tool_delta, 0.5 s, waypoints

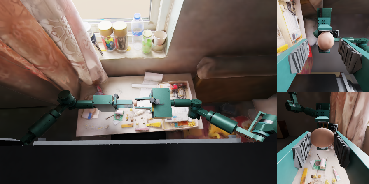R -5 643 190, -100 -1 -2, -2 -1 100, 38. L -44 644 189, 100 0 1, 0 -100 0, 50. Base. Head 0 68. Camera 856, 0 93 37, 100 0 0

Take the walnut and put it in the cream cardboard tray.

R468517404500450505489 L500499414500500500501 B500500499 E500500
